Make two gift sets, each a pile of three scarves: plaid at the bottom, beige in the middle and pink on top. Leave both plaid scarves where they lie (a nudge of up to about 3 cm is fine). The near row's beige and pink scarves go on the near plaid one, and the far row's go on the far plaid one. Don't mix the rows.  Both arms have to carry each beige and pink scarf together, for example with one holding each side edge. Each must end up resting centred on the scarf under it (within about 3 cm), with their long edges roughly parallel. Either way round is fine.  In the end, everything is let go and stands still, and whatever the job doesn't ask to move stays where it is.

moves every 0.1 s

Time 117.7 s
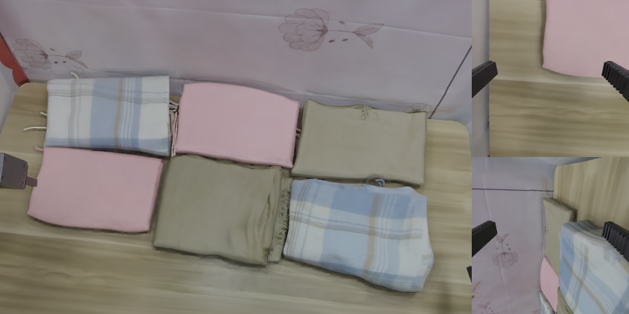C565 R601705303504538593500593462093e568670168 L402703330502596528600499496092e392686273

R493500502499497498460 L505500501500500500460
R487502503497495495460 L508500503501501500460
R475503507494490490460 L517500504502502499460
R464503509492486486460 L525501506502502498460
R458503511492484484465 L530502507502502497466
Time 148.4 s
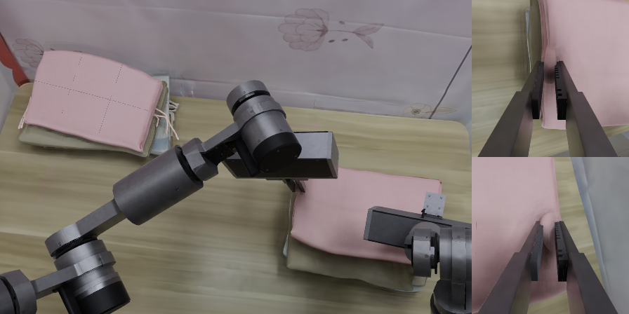C565 R582701313538584539591472470010e582692256 L528707329530595505595471487009e452656288

R513518498500501498491 L506522499500500499491
R507518499500501499514 L501520500500500499514e489506504
R504516500500501500513e500507480 L499517499499500500513e489504506
R502509500500500500507e498504487 L498509500500500500507
R500503499
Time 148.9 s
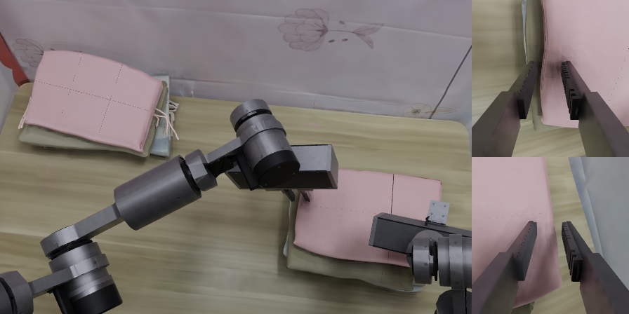C565 R586708313540583539590471468022e584695248 L530714328531595504594470488021e450658288

hold
hold
hold
hold
hold
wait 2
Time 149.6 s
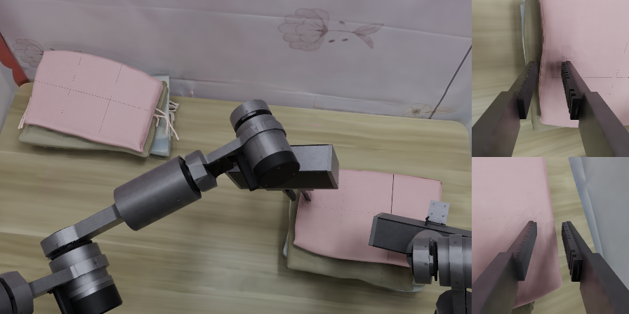C565 R586708313540583539590471468022e584694250 L530714328531595504594469488021e450658288

R499491499 L498490500
R498481498 L496480500
R507472508 L488469500
R516466517 L480459500
R515474518e496488524 L481469501e487492514
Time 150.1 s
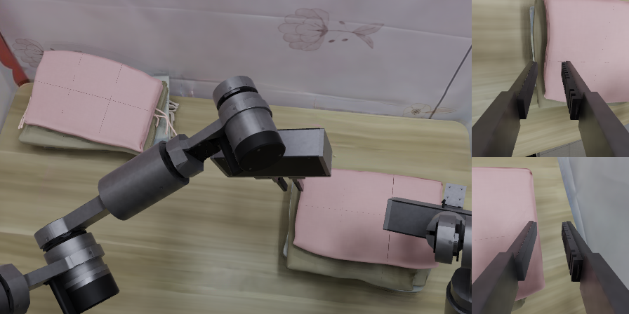C565 R590696316540583539590471469022e584690260 L524700328532595504594469487021e448656291

R513485514e494493511 L486482501e487493512
R507493506 L492492501
R502498501 L499498500
hold
hold
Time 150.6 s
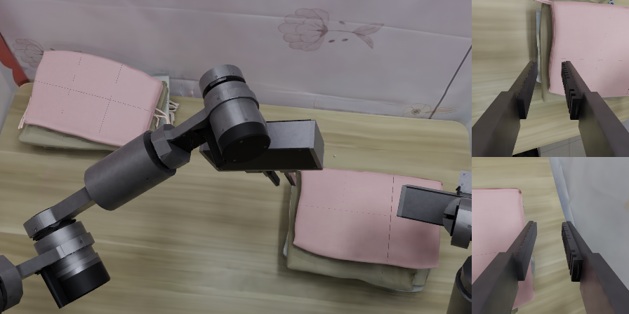C565 R593693319540583539590471468022e583688263 L521697328531595504594469488021e445655294

hold
hold
hold
hold
hold
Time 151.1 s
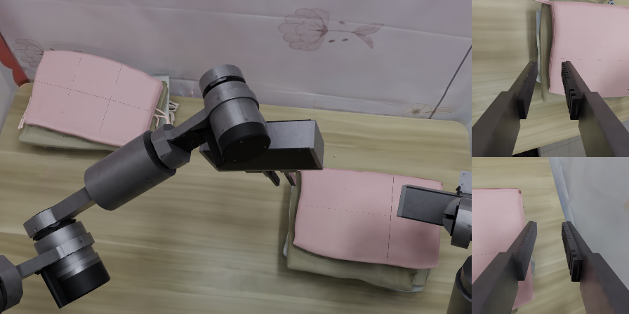C565 R593693319540583539590471468022e583688263 L521697328531595504594469488021e445655294

hold
hold
hold
hold
hold
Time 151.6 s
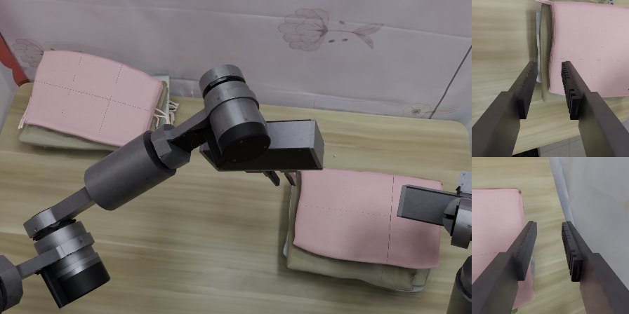C565 R593693319540583539590471468022e583688263 L521697328531595504594469488021e445655294

done
